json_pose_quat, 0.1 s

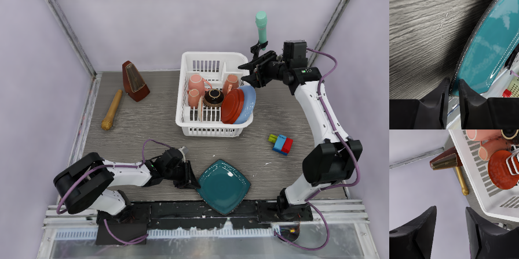R 425 -153 323, 67 55 -51, -40 -31 -86, 39. L 106 26 23, 11 -69 -72, 3 -72 69, 13. Camera -176 16 958, 50 1 -87, -1 -100 -2
{"right": {"position": [0.425, -0.153, 0.323], "rotation": [0.449, -0.783, 0.376, -0.209], "gripper": 0.039}, "left": {"position": [0.106, 0.026, 0.023], "rotation": [0.371, 0.927, 0.032, 0.045], "gripper": 0.013}}

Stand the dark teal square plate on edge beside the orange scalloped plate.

{"right": {"position": [0.411, -0.149, 0.350], "rotation": [0.516, -0.729, 0.423, -0.152], "gripper": 0.040}, "left": {"position": [0.106, 0.028, 0.021], "rotation": [0.366, 0.929, 0.031, 0.045], "gripper": 0.000}}
